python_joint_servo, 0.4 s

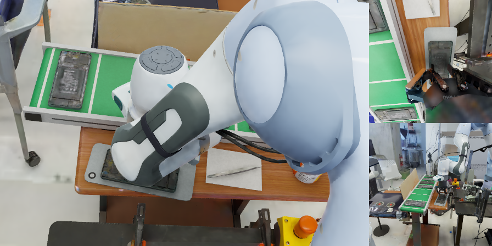R joints -8 26 17 -139 -25 162 -45, 461 113 30, 0 0 -100, -97 23 0, 47. Camera 1 200 893, 54 -18 -82, -9 -98 15
arm.servo_j([-0.135, 0.450, 0.300, -2.429, -0.439, 2.834, -0.791])
arm.gripper.move(0.047)

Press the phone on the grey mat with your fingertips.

arm.servo_j([-0.130, 0.460, 0.295, -2.423, -0.443, 2.835, -0.787])
arm.gripper.move(0.000)
